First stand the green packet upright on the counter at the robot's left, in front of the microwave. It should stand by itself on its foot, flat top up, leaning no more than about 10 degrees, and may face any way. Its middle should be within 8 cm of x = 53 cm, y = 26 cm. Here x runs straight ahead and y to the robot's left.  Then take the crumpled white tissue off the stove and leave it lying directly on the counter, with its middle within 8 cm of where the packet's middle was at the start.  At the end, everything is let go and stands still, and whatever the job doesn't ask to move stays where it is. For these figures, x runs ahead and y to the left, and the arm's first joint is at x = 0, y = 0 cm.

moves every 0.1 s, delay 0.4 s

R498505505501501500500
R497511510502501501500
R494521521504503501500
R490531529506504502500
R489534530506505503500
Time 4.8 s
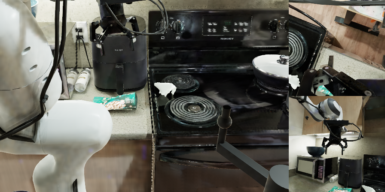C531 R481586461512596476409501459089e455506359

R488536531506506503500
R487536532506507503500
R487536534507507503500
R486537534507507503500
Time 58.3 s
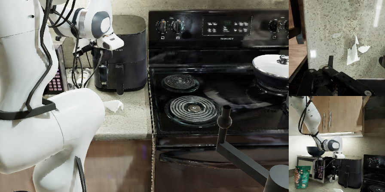C531 R461638509500600500492500600090e439515407

R500501502
hold
hold
hold
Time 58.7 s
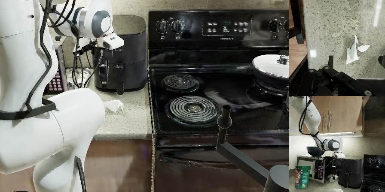C531 R461637509500600500492500600090e438515407

hold
hold
hold
hold
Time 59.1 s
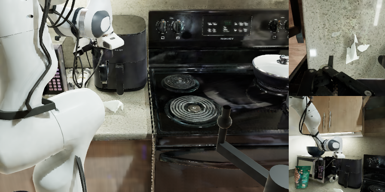C531 R462638510501600500491500600090e438515407

hold
hold
hold
hold
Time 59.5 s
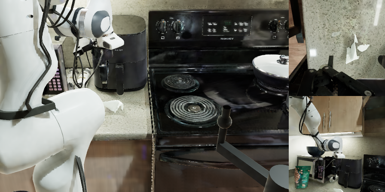C531 R462638510501600500491500600090e438515407

hold
hold
hold
hold
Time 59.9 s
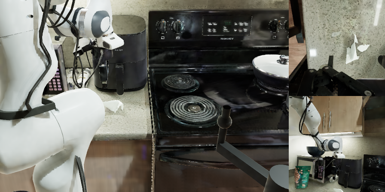C531 R461638510501600500491500600090e438515407

done
